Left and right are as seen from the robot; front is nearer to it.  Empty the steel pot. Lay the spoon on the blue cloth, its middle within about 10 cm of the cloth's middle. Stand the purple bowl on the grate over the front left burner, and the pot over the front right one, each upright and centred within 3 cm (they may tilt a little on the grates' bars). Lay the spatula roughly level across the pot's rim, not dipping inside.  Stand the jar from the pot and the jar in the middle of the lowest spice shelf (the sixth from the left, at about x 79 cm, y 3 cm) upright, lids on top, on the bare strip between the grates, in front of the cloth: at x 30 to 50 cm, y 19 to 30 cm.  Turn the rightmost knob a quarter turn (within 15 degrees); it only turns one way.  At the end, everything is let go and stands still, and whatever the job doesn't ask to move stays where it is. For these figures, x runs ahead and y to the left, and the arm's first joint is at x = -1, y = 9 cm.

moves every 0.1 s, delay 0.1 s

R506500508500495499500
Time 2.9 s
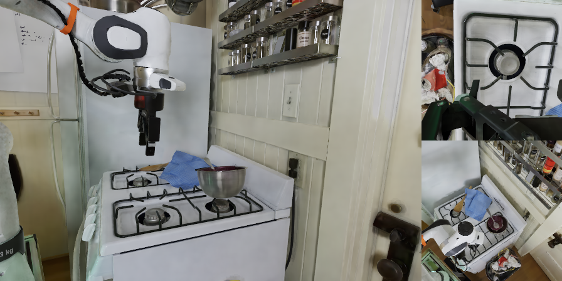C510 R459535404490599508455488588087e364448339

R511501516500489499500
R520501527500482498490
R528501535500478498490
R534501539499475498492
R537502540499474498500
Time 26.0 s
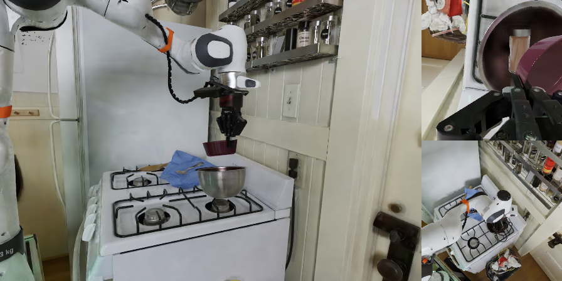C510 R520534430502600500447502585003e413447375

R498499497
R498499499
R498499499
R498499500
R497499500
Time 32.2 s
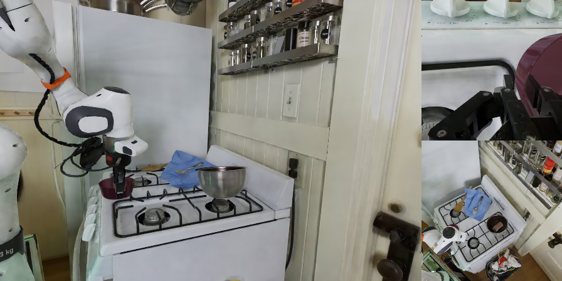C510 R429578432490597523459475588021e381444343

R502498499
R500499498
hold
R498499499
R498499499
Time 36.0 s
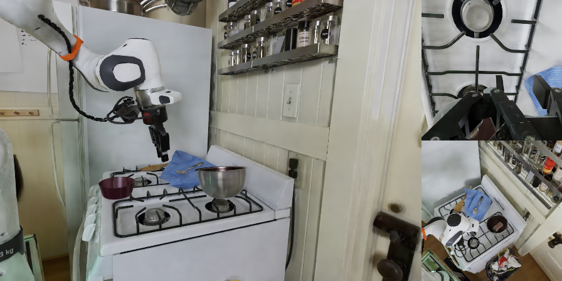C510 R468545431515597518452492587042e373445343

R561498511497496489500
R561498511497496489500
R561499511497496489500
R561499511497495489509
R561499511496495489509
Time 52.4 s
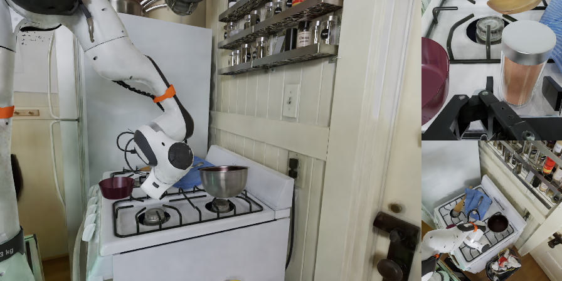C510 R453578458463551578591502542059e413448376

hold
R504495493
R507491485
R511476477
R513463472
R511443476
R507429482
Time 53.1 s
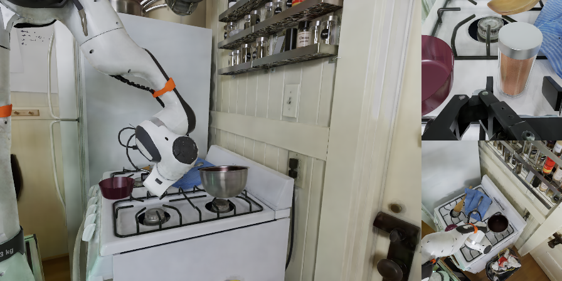C510 R456572453462552577590503543059e410446371

R507423486499498497496
R509423486497496494500
R517440482493492490500
R526457480490488487500
R533476480488486485500
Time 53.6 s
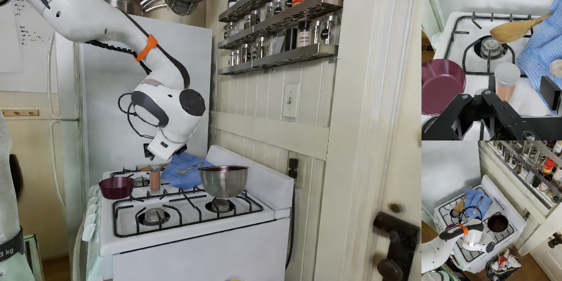C510 R460547447462558572588498548054e395442358

R537489481487485485500
R539497483487484485493
R540500484487483486493
R541501484487483486495
R542501485487482485500
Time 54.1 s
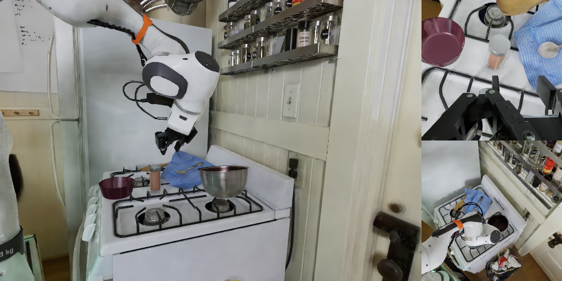C510 R471541439465576554576490564047e393442357

R542501485487482485500
R541500486487481485500
R541500487487480485500
R541499487487480484500
R542500487487479484493
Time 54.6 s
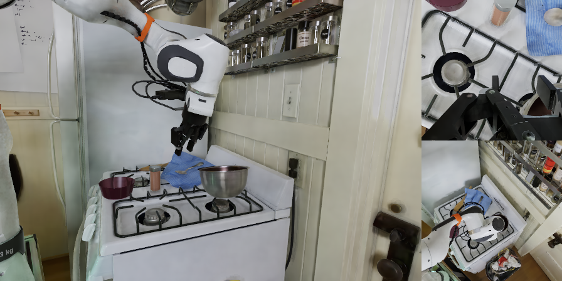C510 R483540431474591533561488579047e396442360

R542500487487479484493
R543500488487480484495
R544501489487480484500
R534502496491485488500
R532503497492485489500
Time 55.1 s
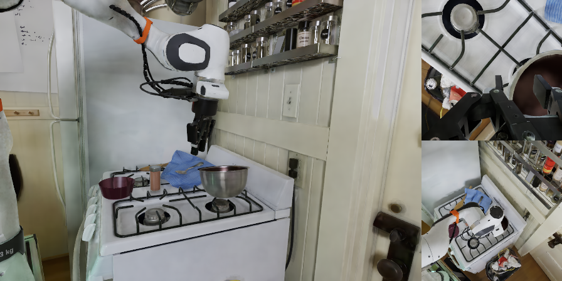C510 R494538424487598513543493590040e398443362

R531503497493485490500
R530502497493485490500
R524503501495488493500
R522503502495489494500
R521503503496490494500
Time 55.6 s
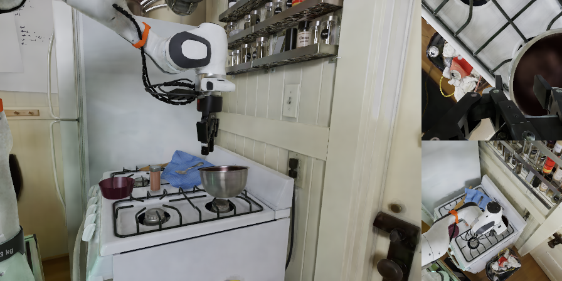C510 R502537420499600502531498595040e399443363

R521504503496490495500
R520504503496490495500
R519504503496490495500
R519504504496490495500
R518504504497491496500
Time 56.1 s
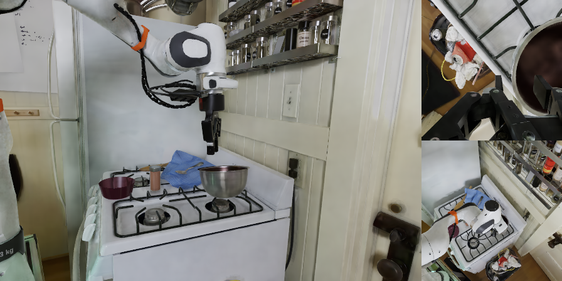C510 R506536418506600497524502597040e399443363

R515505505498492497500
R513505506499493498500
R511505507499494499500
R510506507499494500500
R510506507499495500500
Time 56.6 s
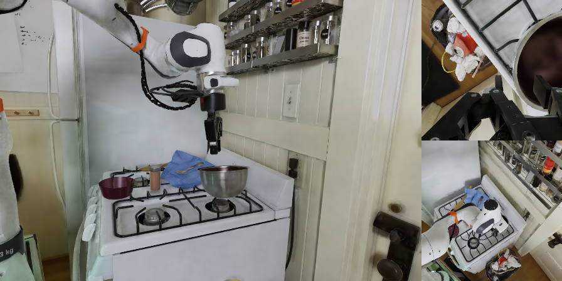C510 R508536417509599495521503598040e400443363

R509506508500495500500
R509505507500496500500
R507503504
R505501502
R502499500
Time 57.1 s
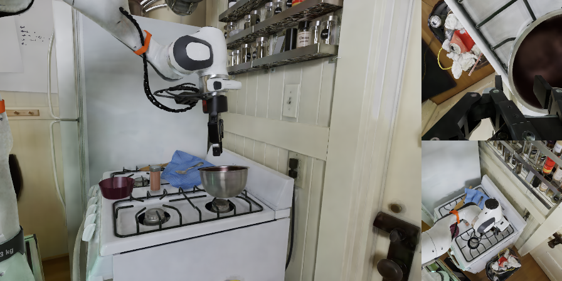C510 R510537419510599494517504598040e402443365

hold
R498499500
R497499501
R497499501
R497499500
R497499500
R497499500
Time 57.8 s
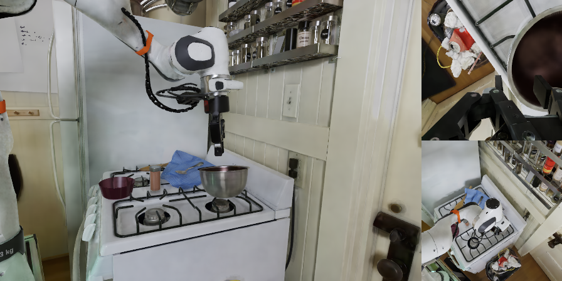C510 R511537419510599495517504599040e402443365

R498499500
R498499499
R498499499
R498500499
R498500499
R498501499
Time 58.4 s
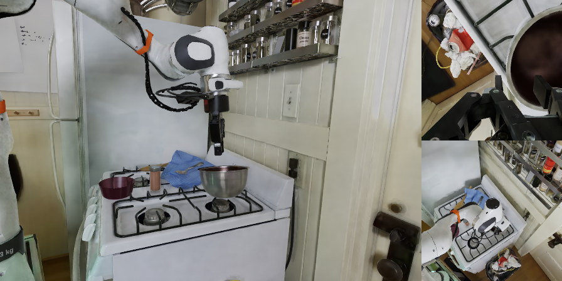C510 R511537419510599495517503598040e402443365

R498501499
R499511498
R500520497
R503530497
R506537498
R509539499
R510538499500500498500
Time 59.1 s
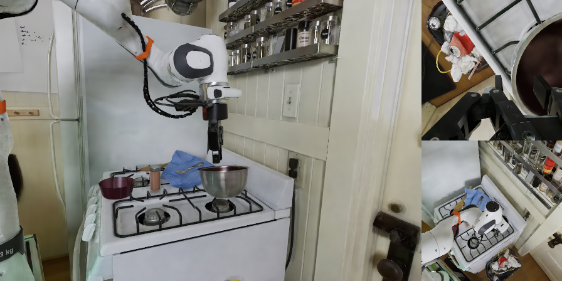C510 R510544418508600495517504598040e403444366

R510532500
R510527500
R509520499
R509516499
R508510500
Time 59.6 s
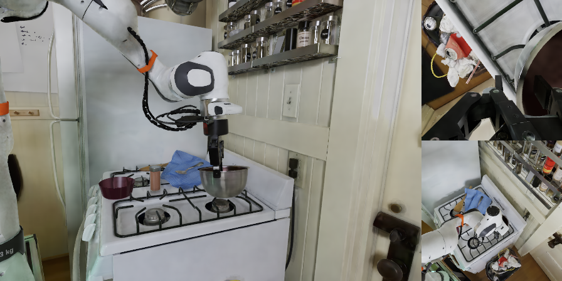C510 R511554418509600495517503598040e406444368

R507507500
R507505500
R507504500
R507504500500500498460
R507504500500500498460
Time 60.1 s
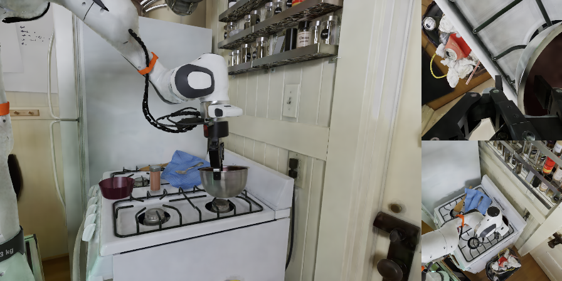C510 R511555417509599495517503598039e407445368

R506504500500499499463
R504504500499499499472
R502502500499499499481
R502500500499499499490
R501500500499499500492
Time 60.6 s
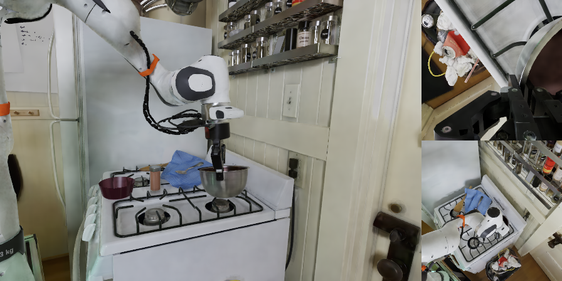C510 R513556417510599496517503598008e408445369

R501500500500500500493
R500500500500500500493
hold
hold
hold
hold
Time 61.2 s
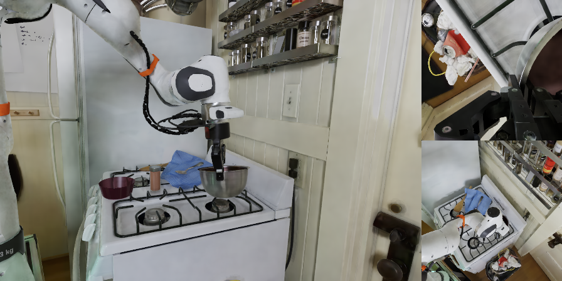C510 R513556417510599495517503599008e408445369

R500492500
R500484500
R500470500
R500455501
R497459500
R495468500
R494480499
R493488499
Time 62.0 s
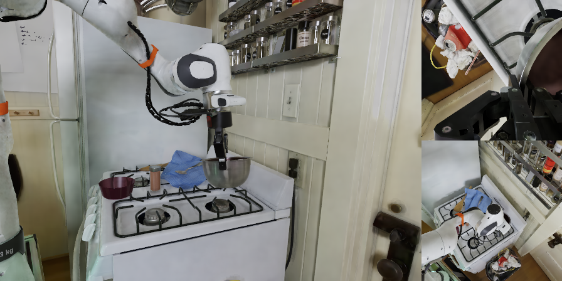C510 R514548418512599496517502598008e406444367

R494490499
R495491500
R497492500
R498495501
R499498501
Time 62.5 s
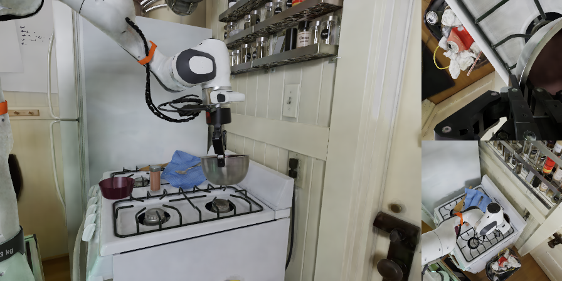C510 R513545417511599495517503599008e405444367

hold
R500502501
R500502501
R500502501
R500502501
R500502501
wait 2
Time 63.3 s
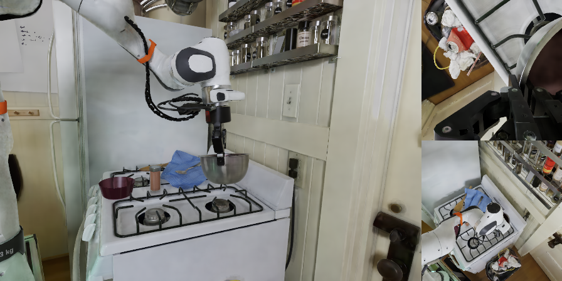C510 R513545417510599495517503599008e404444366

hold
R490503495501497500493
R479504491503495501493
R467505485505493501493
R458503480506492501493
R454502478508491499493
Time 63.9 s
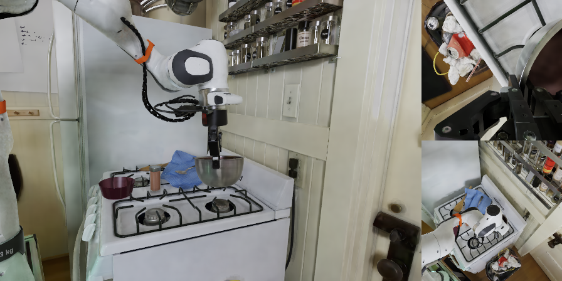C510 R509547416507600497513502599008e403443365

R451501477508490499493
R450502478509490498493
R450503478509490498493
R450503479509491498493
R451504479509491498493
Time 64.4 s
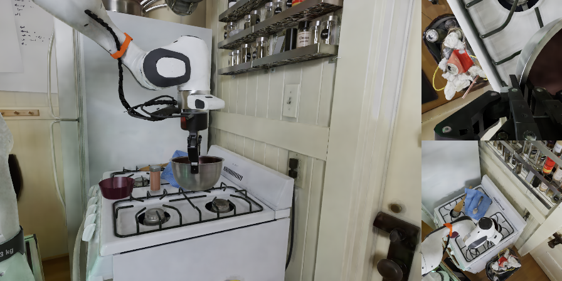C510 R494548408503600505501495600008e390442355

R451504481509491498493
R451504482509490498493
R453505483509491498493
R456505485509491498493
R465503489507494498493
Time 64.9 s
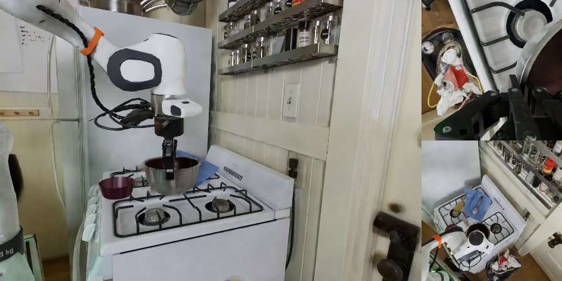C510 R476551399500599514489486598008e374445343

R472507492506495499493
R478510495505496499493
R482513495504497499493
R488511497503498499493
R494510500502499498493
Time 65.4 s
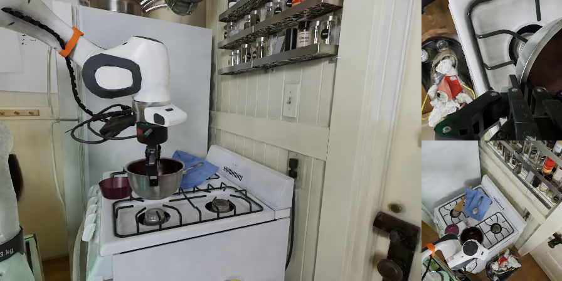C510 R467554396498598519483481597008e366448336

R499509502502500497493
R501510502502501497493
R501511502502501497493
R502509502502500498493
R502510502
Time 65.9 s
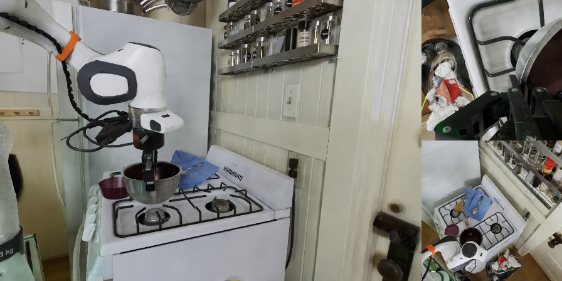C510 R465557395497598519482480596008e366448335

R503510502
R504509502
R504507503
R504505503501501498523
R504503503501501498523
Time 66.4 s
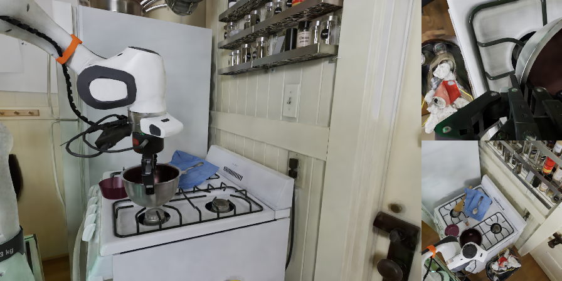C510 R465559395497598520481480596009e366448336

R503503502501501498521
R503503501500501498512
R501504501
R500504500
R499503500
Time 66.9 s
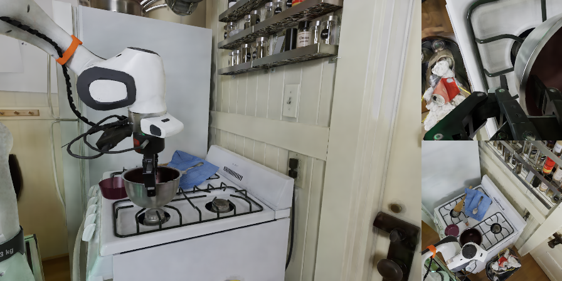C510 R466559396499598521482479596030e367448336

hold
hold
hold
hold
hold
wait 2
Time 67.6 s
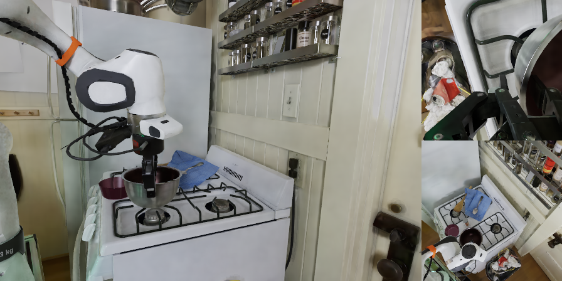C510 R465560396499598521482479596030e367448336

hold
hold
R501490497
R501481495
R501462494500500500506
